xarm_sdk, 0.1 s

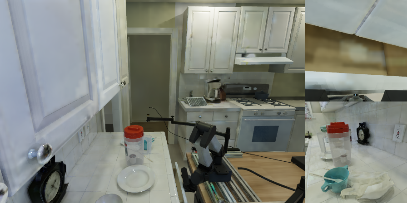R 209 46 69, 66 -32 -68, -3 -92 39, 27. Camera 464 861 871, -6 -96 -26, -100 6 0
arm.set_servo_cartesian([208.8, 45.7, 68.8, 149.9, -38.2, 17.7])
arm.set_gripper_position(315)

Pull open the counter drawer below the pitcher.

arm.set_servo_cartesian([192.9, 45.5, 69.2, 154.2, -37.6, 13.1])
arm.set_gripper_position(0)
